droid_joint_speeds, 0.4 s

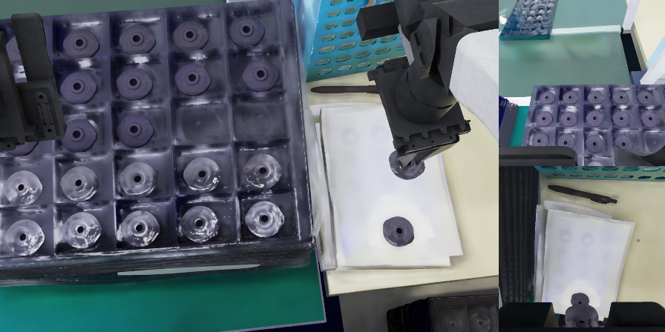R joints 4 102 74 -59 0 -2, 289 -189 162, 6 1 -100, 12 -99 0, 13. L joints -1 71 72 -41 -1 1, 337 211 334, 77 1 -64, -1 -100 -3, 73. Camera 97 19 848, 29 -3 -96, -11 -99 0

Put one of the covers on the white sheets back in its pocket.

[0.36, 0.12, 0.54, -0.31, 0.03, 0.05, 1.00, 0.00, 0.00, 0.00, 0.00, 0.00, 0.00, 0.02]
